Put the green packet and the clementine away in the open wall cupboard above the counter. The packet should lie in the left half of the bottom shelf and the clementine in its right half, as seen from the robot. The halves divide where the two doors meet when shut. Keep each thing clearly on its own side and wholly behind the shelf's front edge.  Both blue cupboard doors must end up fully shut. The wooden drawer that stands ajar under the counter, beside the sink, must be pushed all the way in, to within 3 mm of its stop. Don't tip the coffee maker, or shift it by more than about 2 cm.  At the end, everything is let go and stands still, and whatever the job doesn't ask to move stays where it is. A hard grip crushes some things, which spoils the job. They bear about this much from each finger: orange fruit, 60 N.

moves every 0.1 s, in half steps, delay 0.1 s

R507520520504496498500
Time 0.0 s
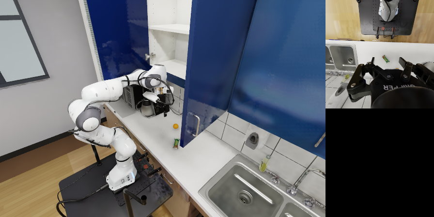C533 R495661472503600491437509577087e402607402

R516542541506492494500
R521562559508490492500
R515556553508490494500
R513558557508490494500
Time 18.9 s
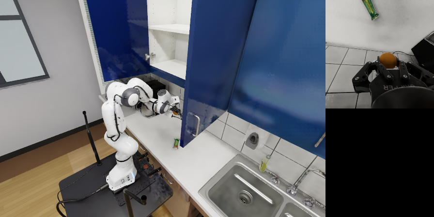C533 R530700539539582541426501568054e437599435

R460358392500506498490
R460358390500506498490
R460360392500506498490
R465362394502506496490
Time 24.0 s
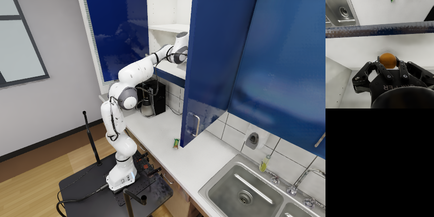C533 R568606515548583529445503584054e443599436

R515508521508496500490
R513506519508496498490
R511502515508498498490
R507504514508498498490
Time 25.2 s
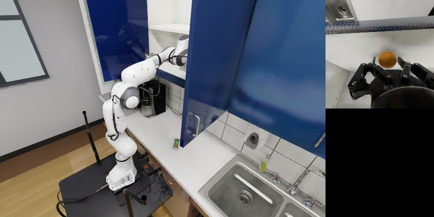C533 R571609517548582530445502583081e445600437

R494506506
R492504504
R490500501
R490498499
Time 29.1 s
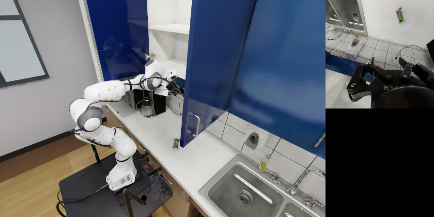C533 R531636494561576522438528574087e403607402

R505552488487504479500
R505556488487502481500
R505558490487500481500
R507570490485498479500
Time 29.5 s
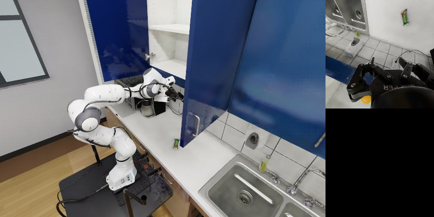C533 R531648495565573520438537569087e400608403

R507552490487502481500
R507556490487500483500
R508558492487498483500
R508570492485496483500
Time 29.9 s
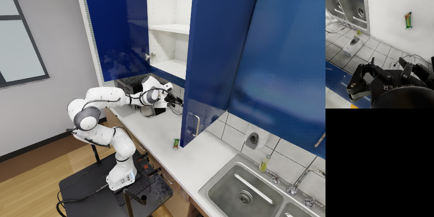C533 R530660495569570518437546563087e398608405

R510552493489498487500
R510558495488498491500
R514562499488496491500
R514574501488492491500
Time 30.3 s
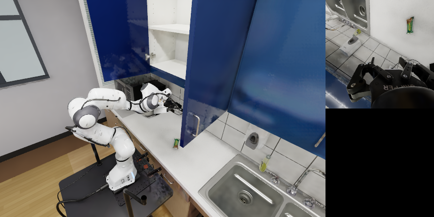C533 R529671494570569518435551557087e398607408

R516558501490496493500
R514562499490496497500
R514566501490494497500
R514578503490490499500
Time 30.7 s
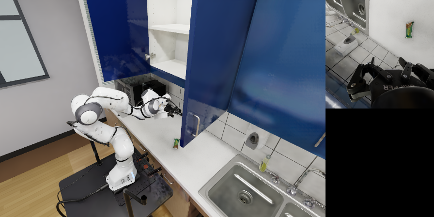C533 R529682495569569519432554550087e400605413

R516560501492494500500
R516566501494494504500
R514570505494492506500
R514582505494490508500
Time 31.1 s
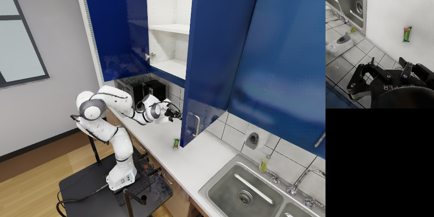C533 R528692495567571520429554544087e404603418

R514564505496494506500
R514568505497494510500
R514574507499492512500e586480545
R514586507499490516500e602482549
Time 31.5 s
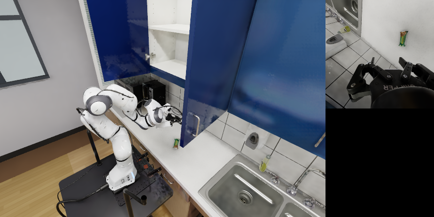C533 R527704495562575523423551538087e412600425

R518566507501494512500
R524568507503494516500
R525572511505492520500e616492536
R521584515505490524500
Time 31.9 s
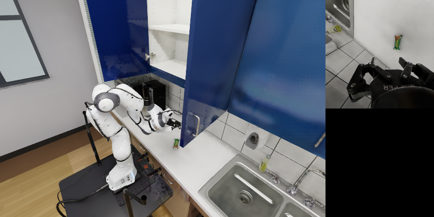C533 R525715495554580526417544534087e423598429

R523566513503490518500
R523572513505488520500
R523578515509486522500
R521586515511486525500
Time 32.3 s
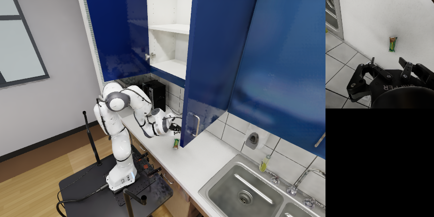C533 R525725495545584531412535532087e435598431

R521596513513486529500
R523596515514490531500
R527590513514494531500
R529570512511496523500
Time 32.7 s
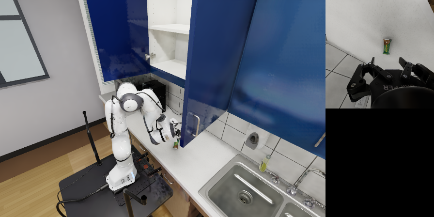C533 R523738496529587539406520527087e454602435

R528560509511498521500
R526548509511498517500e592546497
R524540505511500515500e583542488
R524534505511500513500
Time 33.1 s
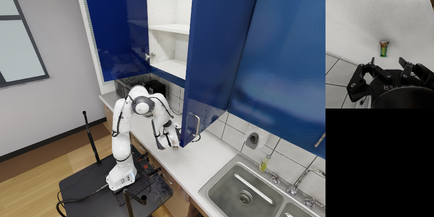C533 R524745497521588543404511525087e466607437

R522530505509500511500
R520526509509498511500
R520522509508498508500
R520522509508500508500
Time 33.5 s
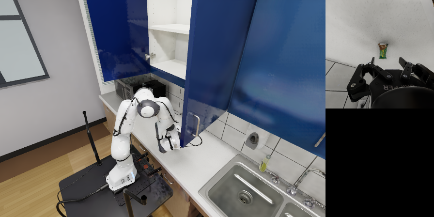C533 R524749497516587547403505525087e474611436

R522520507508500508500e547532476
R520514507506500506500e537526476
R522508505504502504500
R524504503
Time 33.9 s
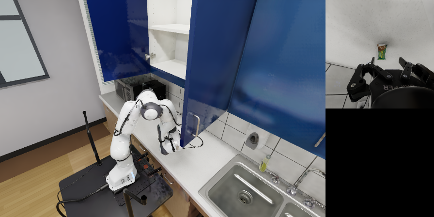C533 R523752497512586549403501523087e478614434

R522500505
R520498505
R520498503
R520500501
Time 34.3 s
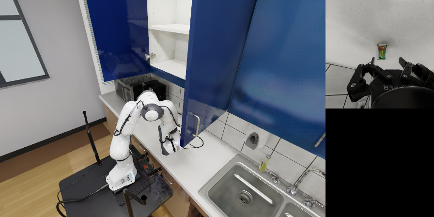C533 R524752498512586550403500523087e479614434

R516504499
R508506498
R502506500
hold
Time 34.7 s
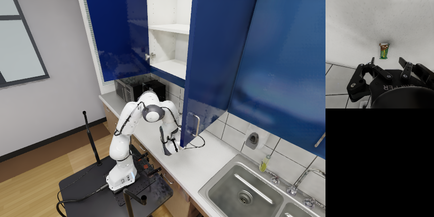C533 R527752498513586550403500525087e480615433

hold
hold
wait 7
R503522514
R508548530
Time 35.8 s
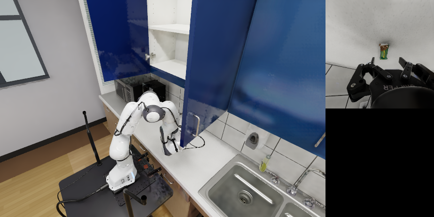C533 R526753498513586550403500525087e481616433

R506546530
R500562534
R498564530e548544497
R502564530e546544504
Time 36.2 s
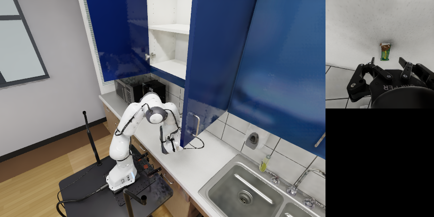C533 R529759503514586549404501526087e485619434

R497548522
R497542516
R501536512
R503532514
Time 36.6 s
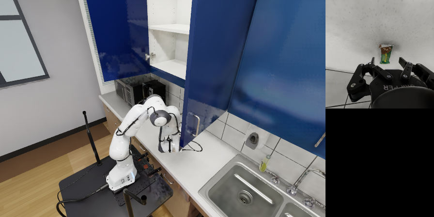C533 R529765506513586549403499526087e489624435

R503530518
R505530516e519524511
R509528515e520524509
R509528513
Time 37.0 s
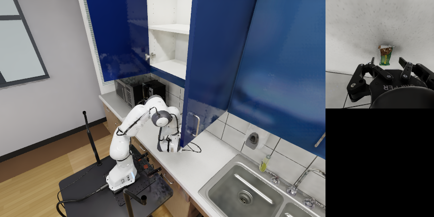C533 R528768508512586549403499526087e490625436

R507528512
R507524512
R507518512
R507514510
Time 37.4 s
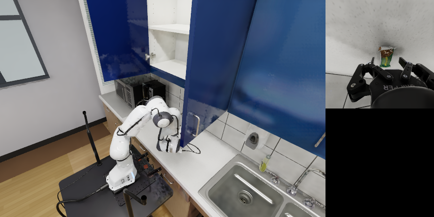C533 R529770509512586549403499526087e492627437

R508510508
R508510506
R506508506
R504506504
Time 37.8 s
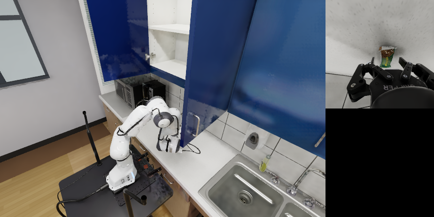C533 R529771509512586549403500525087e493628437

R502504500
hold
hold
hold
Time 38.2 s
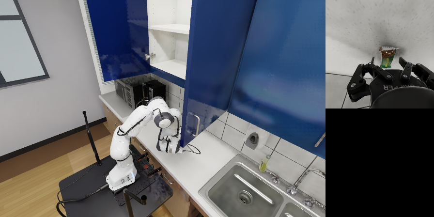C533 R529772510513586550403500524087e493629438

hold
hold
hold
R500498500500500500460
R500498500500500500460
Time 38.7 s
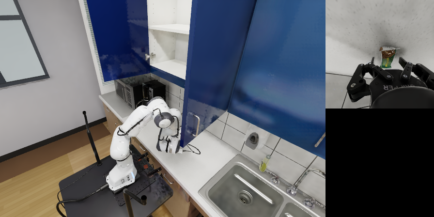C533 R530772510513586550403500524083e493629438

R500498500500500500460
R500498500500500500460
R500498500500500500460
R500498500500500500460
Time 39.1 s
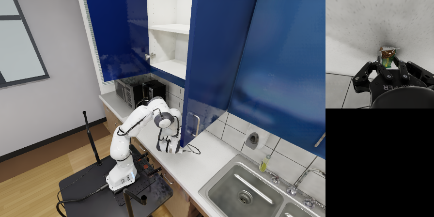C533 R530772510513586550403500524048e493629438

R500498500500500500460
R500498500500500500466
R498500498500500500471
R498500498500500500471
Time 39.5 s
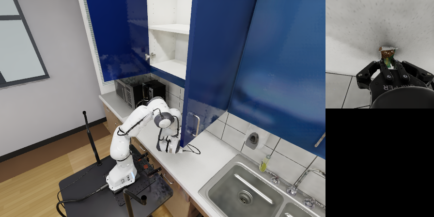C533 R530771510513586550403500524029e493629438

R498500498500500500471
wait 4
R497456490
R493410484
R491384480487500489490
R498374468471500478490
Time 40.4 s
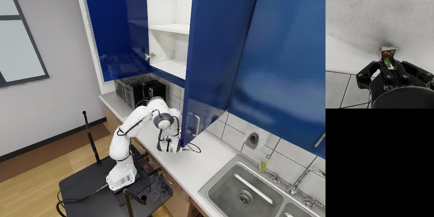C533 R529764511512585552403500522029e489624435

R487374471460500468490e330364529
R469370486454498464490
R458362490454500458490
R454356490454498454490
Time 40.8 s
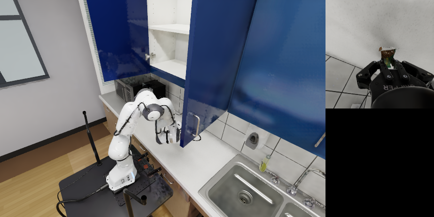C533 R529751510522589540403516519029e474612435

R455344488462506452490
R455336488467510450490
R451334483473512450490
R451334483478512453490
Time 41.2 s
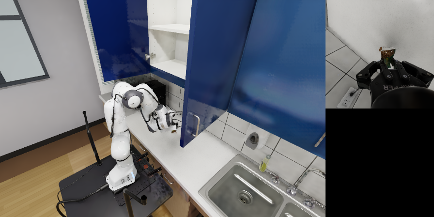C533 R522727515543587524410541514029e439600438

R451334481488514457490
R453336484494516464490
R455338484502518470490
R455340486505520476490
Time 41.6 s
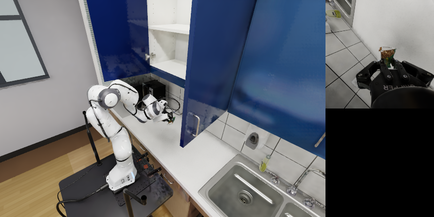C533 R515703517560578519420557519029e412601428

R456344490511520483490
R456346494513522489490
R460346498516522497490
R464344504518522503490
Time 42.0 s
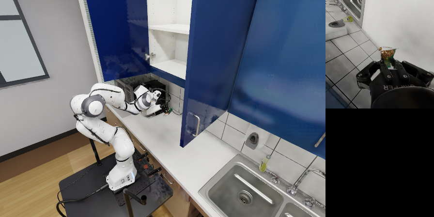C533 R508680518567572519427560532029e398606415

R465344510520520509490
R467346514519520513490
R471348519521518519490
R473348521521518523490
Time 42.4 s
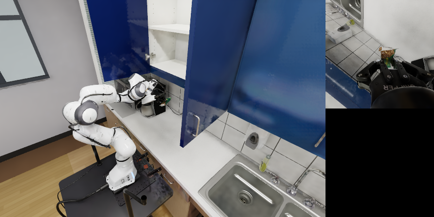C533 R502656520566572522428551547029e394609407

R477350525521516527490
R481350527520514531490
R482350533522510533490
R486350537522508535490
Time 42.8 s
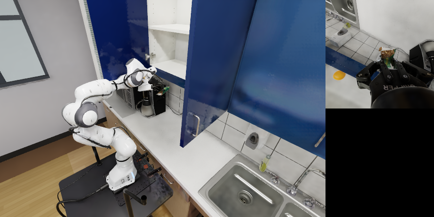C533 R497633522559576528427534560029e396609405

R490352542520506535490
R492352546520502537490
R493352550520500537490
R493350552522498537490
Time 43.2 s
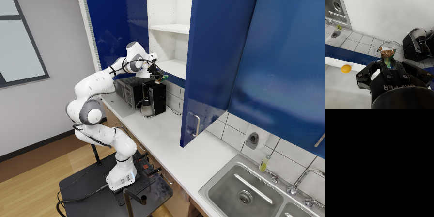C533 R494610525547579539425513565029e402606407

R500396542513498527490
R504440534505498518490
R507480526497498510490
R505498522496500508490
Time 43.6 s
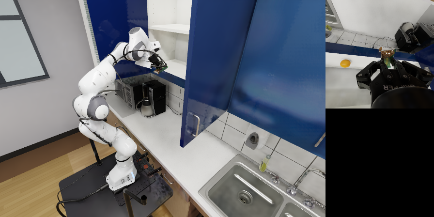C533 R493597528539580546423501564029e408603411

R503504516496500506490
R501504512496500506490
R501502510
R502500508
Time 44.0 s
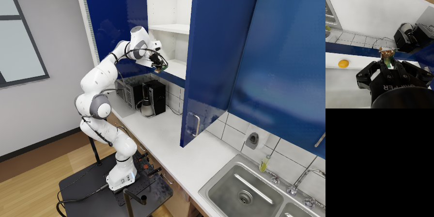C533 R494597530537581545423500564029e410602413

R500500504
hold
hold
hold
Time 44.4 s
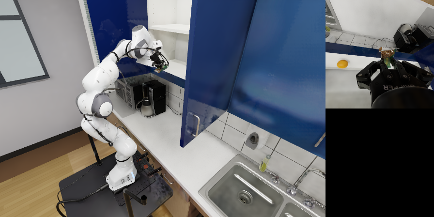C533 R494597531536582544423500563029e411601414

hold
hold
hold
hold
